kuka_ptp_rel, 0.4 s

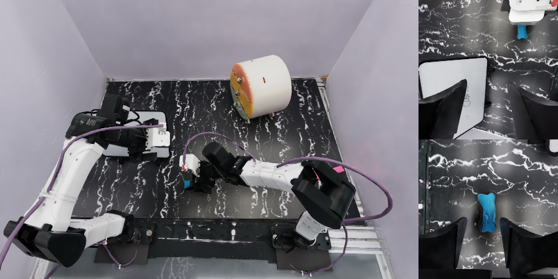R joints 55 97 51 1 -27 -23, 179 68 60, -2 77 -63, 100 2 -1, 53. L joints -12 70 76 -72 31 72, 235 199 228, 24 -57 -79, -97 -5 -25, 67. Camera -101 -6 865, 50 3 -87, 3 -100 -2

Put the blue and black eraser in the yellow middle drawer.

R: PTP_REL {A1 -0.97, A2 5.42, A3 2.67, A4 0.54, A5 -4.08, A6 -4.78}
R: GRIP(54.2)
L: GRIP(68.1)
